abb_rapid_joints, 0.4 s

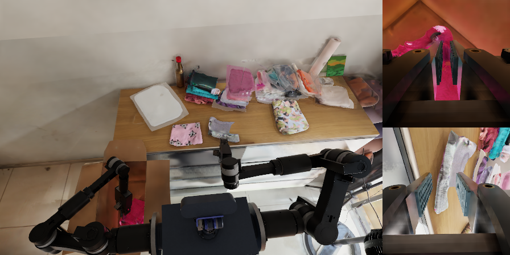R joints 35 70 -114 72 97 8, 417 -142 372, 79 -10 -60, 59 -8 80, 31. L joints 14 13 -118 93 -107 2, 163 437 91, -40 24 -89, 68 73 -11, 9. Camera -86 49 1345, 54 -3 -84, -9 -100 -2
T_ROB_R: MoveAbsJ [34.6,69.8,-113.9,72.1,97.1,8.2], vmax, fine, tool0;
T_ROB_R: g_MoveTo 31.4;
T_ROB_L: MoveAbsJ [14.0,13.4,-118.3,93.4,-106.8,1.6], vmax, fine, tool0;
T_ROB_L: g_MoveTo 8.7;

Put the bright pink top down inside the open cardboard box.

T_ROB_R: g_MoveTo 33.6;
T_ROB_L: MoveAbsJ [15.1,14.3,-117.4,93.9,-106.7,1.5], vmax, fine, tool0;
T_ROB_L: g_MoveTo 0.0;
